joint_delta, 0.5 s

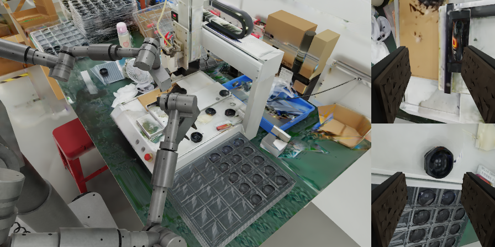R joints 139 -79 -101 -89 37 96 -66, 571 -204 248, 43 16 -89, 86 23 45, 44. L joints 2 119 -75 -35 -9 109 -48, 603 65 295, 24 33 -91, 0 -94 -34, 40. Camera 176 -721 1007, 40 55 -74, 81 -59 0

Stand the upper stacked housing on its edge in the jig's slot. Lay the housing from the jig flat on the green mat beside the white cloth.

R506496488517497491485499 L480505502537499480497498
